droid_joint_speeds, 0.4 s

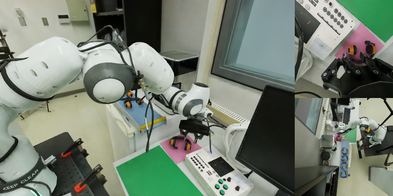R joints -31 59 15 -79 -19 135 -31, 677 -231 84, -1 0 -100, -40 91 0, 50. Camera 106 -503 697, 59 64 -50, 73 -68 -1

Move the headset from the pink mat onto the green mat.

[0.03, 0.15, -0.03, 0.07, -0.02, 0.09, 0.02, 0.43]
